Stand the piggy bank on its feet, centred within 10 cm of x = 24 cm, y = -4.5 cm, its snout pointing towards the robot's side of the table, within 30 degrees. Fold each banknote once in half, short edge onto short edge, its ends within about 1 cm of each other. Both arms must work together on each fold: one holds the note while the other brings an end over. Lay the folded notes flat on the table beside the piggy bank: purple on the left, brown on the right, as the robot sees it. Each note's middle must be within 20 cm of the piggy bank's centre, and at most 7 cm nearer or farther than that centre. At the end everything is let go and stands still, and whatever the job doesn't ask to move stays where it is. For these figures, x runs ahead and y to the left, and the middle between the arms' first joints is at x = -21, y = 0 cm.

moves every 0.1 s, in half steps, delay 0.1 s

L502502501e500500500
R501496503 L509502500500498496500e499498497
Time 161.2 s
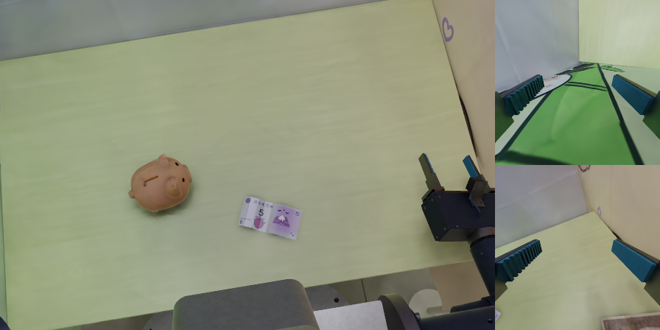C575 R591766324484535592595531504092e603734182 L381697329488582556511557418092e442623241

R501496503 L515506501499496493500e498498499
L522510500496494489500e498498499
L529514501495492487500e498498499
L535518502496490485500e498498499
L540520500495488482500e496496498
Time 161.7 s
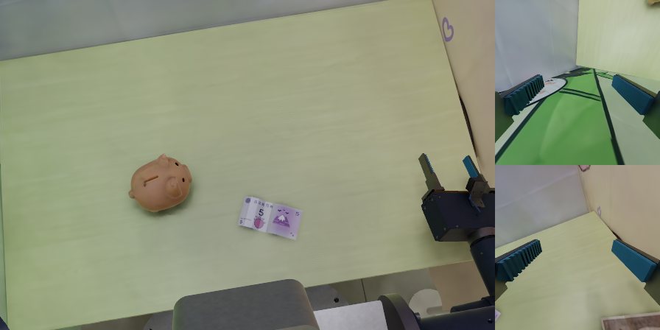C575 R591766324484535592595531504092e603734182 L386700329492584553521553418092e442622241

L545522500495486479500e496496500
L550524498493486479500e496496500
L555524496491484478500e496496500
L560524496489482477500e496496500
L565524494487480476500e493494501
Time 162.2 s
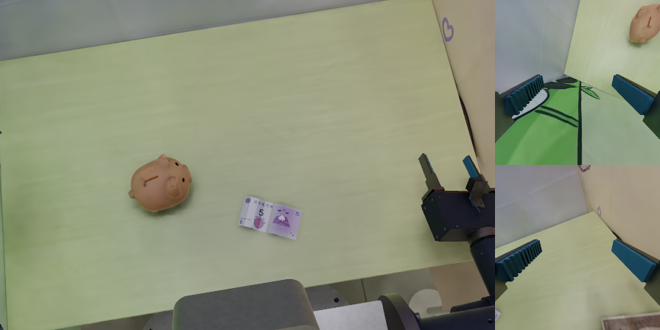C575 R591766324484535592595531504092e603734182 L399707329502589546543541420092e441622241

L566524492486480475500e493494501
L570522490486480475500e493494501
L571520488486476475500e495494497
L573518487485476477500e494494499
L572516484483478476500e494494499
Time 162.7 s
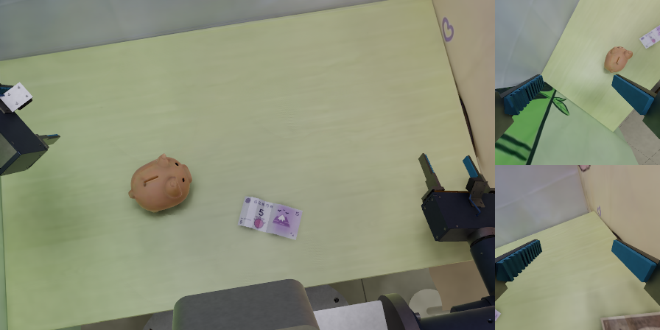C575 R591766324484535592595531504092e603734182 L418714327514592536568518428092e439620242

L573512483482476478500e493494501
L574510481481474480500e492492498
L572506480481474480500e492492498
L571502479481476480500e491494500
L569500478480476481500e491494500
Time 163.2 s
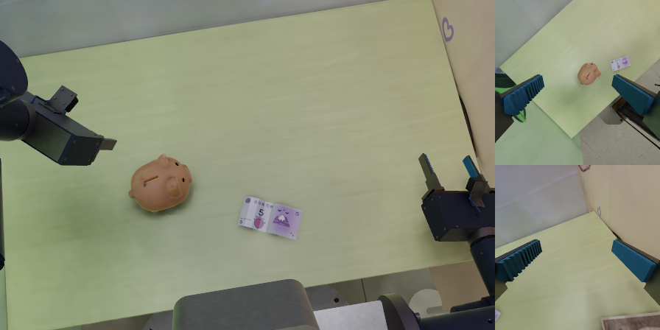C575 R591766324484535592595531504092e603734182 L438717322526594524584490447092e437619242

L567498477479476483500e491494500
L563496475481478484500e491492500
L561494476482478487500e490492497
L558490477482478487500e491494500
L553488479481480488500e491494500
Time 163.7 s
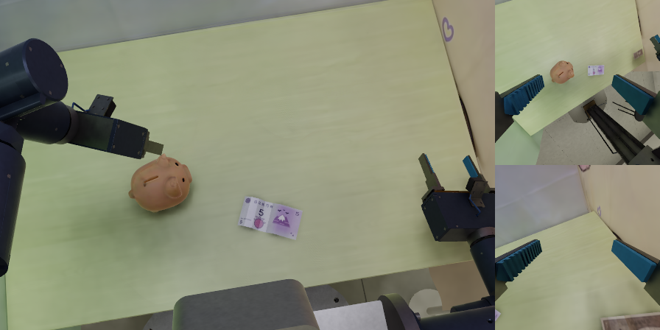C575 R591766324484535592595531504092e603734182 L457717315537592513591467475092e435617243

L550488480483482489500e493496501
L546488480485482490500e492494498
L540486482486484493500e492494498
L535486484487486494500e494496499
L530488484487488494500e494496499
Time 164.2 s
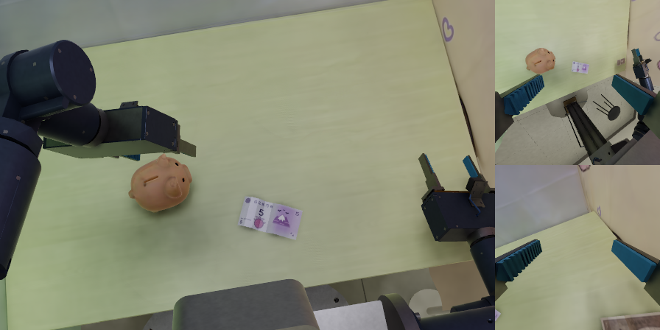C575 R591766324484535592595531504092e603734182 L468714311542591507591458495092e433616243

L527488486489490495500e496498500
L521490490493492496500e496498498
L512492493495496497500e496498498
L507494495e496498498
L504496497e499498497
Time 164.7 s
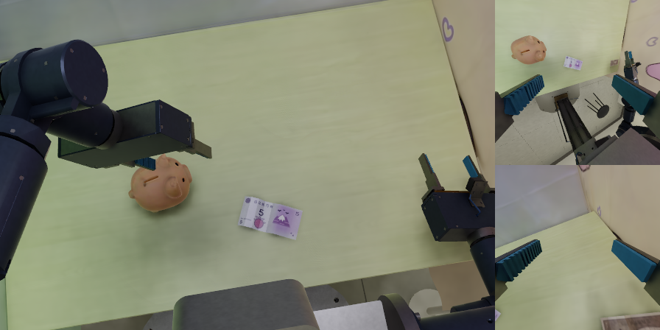C575 R591766324484535592595531504092e603734182 L473712308545589503589455505092e432616243

hold
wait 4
R498502499e499502502
R495508502496500500500e496506504
R490514502489502499500e490514511
R487520503487504498500e483518516
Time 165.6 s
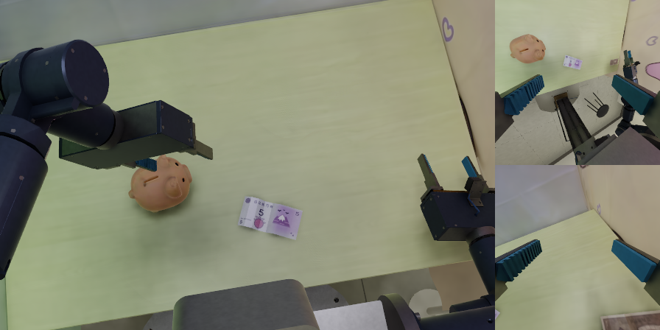C575 R591768324485538591595531503092e602735183 L474712308545589502589455505092e432616243

R489524504484506497500e480522522
R490526502481508497500e478526527
R496522500481510497500e474528530
R501518498479514497500e472530533
R509514495479518497500e471530537
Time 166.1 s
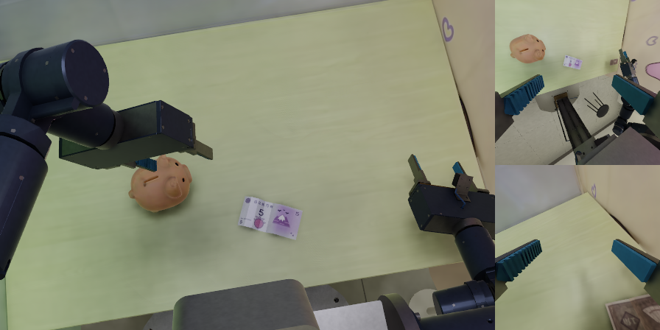C575 R589774324493553584596528490092e597741189 L474712308545589502589455505092e432616243

R516510490479522497500e469526536
R521506484480524499500e469524536
R522498482483526498500e470522534
R524494478485526499500e472518533
R524494474488524501500e476514531
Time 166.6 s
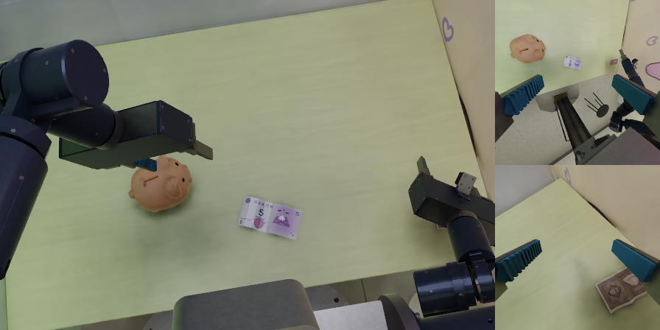C575 R594776320512568573591522465092e589748199 L474712308545589502589455505092e432616243

R521492475491524500500e479512525
R518492478491520500500e480512526
R512494484493514501500e485510522
R506496492497508501500e491504513
R502498496e496500503
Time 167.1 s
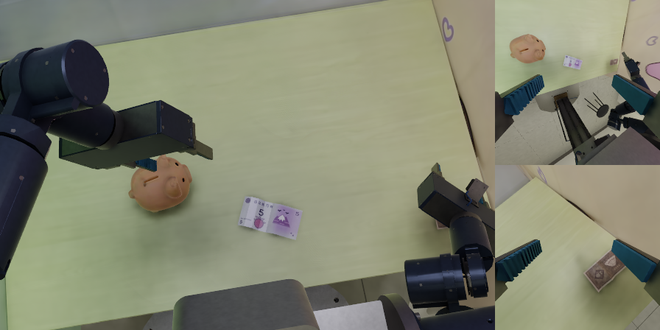C575 R599774314524573564583519447092e584751205 L474712308545589502589455505092e432616243

hold
hold
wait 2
R506502501498504499500e496504509
R522510500494514499500e492514530
R541520498489526499500e490524553
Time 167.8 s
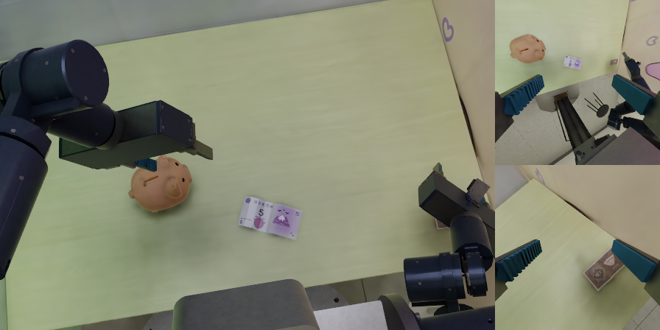C575 R600774314526574562581518444092e583752208 L474712308545589502589455505092e432616243

R554522495486534502500e483530574
R556522490484542505500e479530592
R548520484480550508500e476526607
R534516477479552512500e475518615
R515508474481550515500e476508608
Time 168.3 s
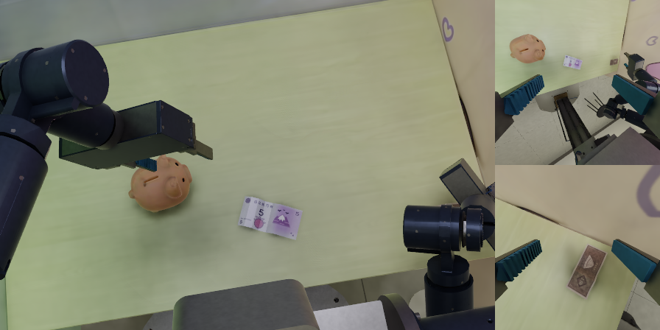C575 R614780310542584535552509415091e578759230 L474712308545589502589455505092e432616243

R499502475481546515500e476498599
R486498478483538516500e479492588
R481494484488528514500e483490565
R486494493494516508500e489492539
R495498497496506503500e497498514
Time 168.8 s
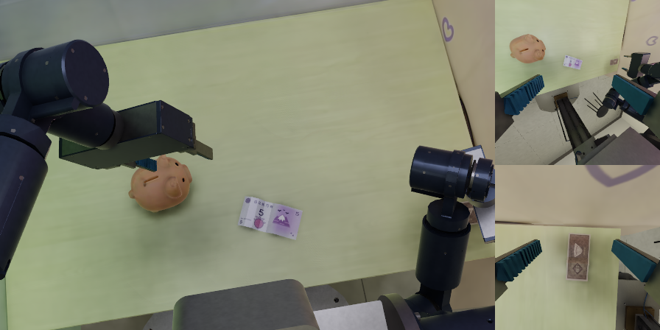C575 R613781304538592507518500402091e573758252 L474712308545589502589455505092e432616243

hold
hold
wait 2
R500510500500500504500e501502498
R498534499497500514500e504504496
R496560498495502524500e507506495
